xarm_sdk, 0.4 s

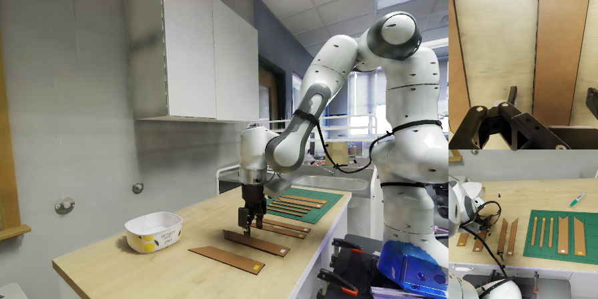R 399 187 35, 2 0 -100, 0 100 0, 75. Camera 49 797 362, 60 -80 -7, -80 -60 -4
arm.set_servo_cartesian([399.0, 187.3, 35.1, 180.0, 1.0, -179.8])
arm.set_gripper_position(756)

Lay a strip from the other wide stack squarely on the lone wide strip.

arm.set_servo_cartesian([405.6, 193.3, 14.7, 180.0, 0.2, -181.3])
arm.set_gripper_position(758)
